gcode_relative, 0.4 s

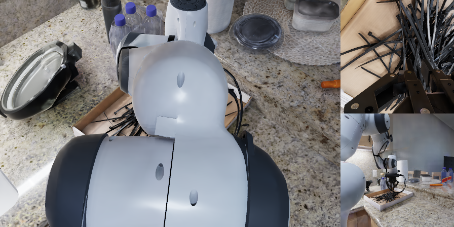R 598 273 93, 2 5 -100, -56 82 3, 18. Camera 98 12 861, 49 28 -82, 50 -86 0

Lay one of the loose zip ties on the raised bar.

G91 G1 X7.7 Y2.7 Z-14.3 A-0.8 B0.1 C0.7 S17.8
